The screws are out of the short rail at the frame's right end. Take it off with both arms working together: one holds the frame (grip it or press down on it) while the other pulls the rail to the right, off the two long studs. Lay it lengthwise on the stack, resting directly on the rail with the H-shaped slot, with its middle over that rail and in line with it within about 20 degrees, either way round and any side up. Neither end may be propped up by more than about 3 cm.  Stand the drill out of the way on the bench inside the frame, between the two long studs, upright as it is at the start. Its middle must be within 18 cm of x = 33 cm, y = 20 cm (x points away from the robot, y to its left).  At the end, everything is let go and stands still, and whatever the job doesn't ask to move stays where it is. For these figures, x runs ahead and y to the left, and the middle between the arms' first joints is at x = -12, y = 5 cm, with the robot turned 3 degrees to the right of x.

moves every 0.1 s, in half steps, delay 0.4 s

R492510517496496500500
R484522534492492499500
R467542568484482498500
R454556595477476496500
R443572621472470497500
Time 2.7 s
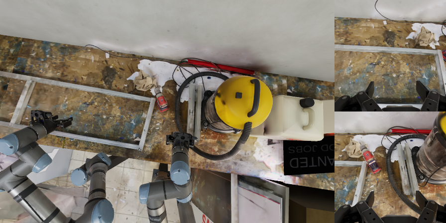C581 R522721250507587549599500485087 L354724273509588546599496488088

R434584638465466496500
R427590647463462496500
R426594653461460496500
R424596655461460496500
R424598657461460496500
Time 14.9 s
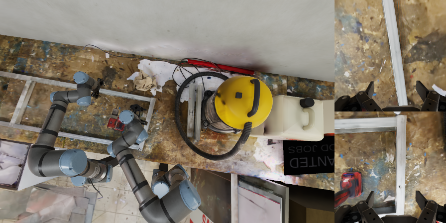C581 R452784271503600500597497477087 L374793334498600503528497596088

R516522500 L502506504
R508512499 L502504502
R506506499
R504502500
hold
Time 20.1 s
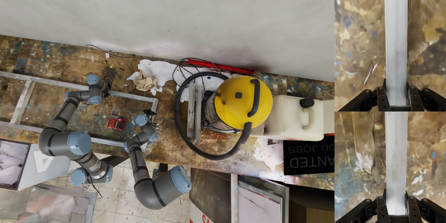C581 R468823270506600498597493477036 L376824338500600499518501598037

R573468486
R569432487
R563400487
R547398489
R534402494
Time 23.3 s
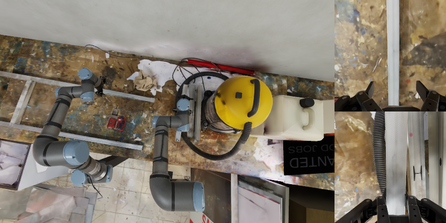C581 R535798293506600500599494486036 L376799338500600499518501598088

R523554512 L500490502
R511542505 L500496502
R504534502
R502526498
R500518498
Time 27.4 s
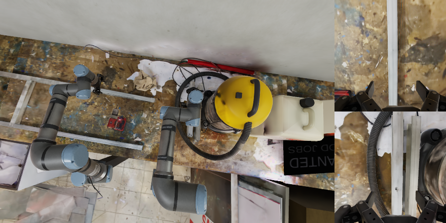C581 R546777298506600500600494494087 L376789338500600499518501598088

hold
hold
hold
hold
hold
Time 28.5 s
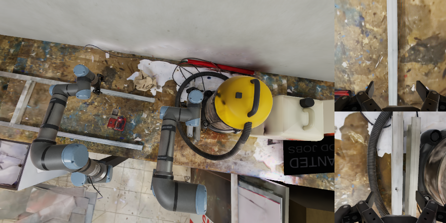C581 R546777298506600500600494494087 L376789338500600499518501598088

done
